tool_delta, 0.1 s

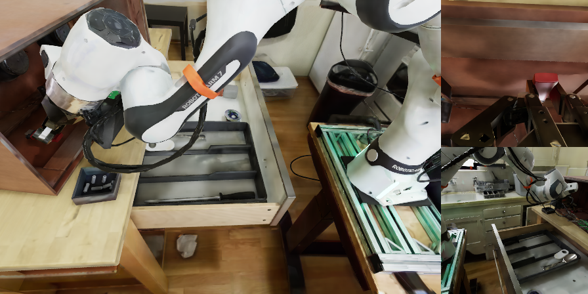R -374 369 350, -69 72 8, -9 2 -100, 23. Camera 414, 4 74 67, 100 -6 0

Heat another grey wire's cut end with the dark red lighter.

R498505518497500500477
